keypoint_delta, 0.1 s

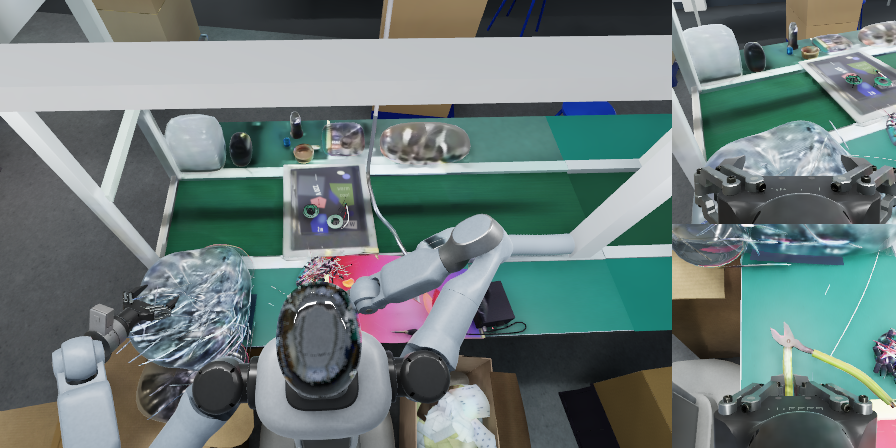R -52 1313 385, -51 86 0, 3 3 100, 10. L -488 1098 410, 26 59 76, 95 0 -32, 103. Camera 1352, 1 86 50, 100 -1 0

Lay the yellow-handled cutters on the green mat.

R457503509508501486498499466
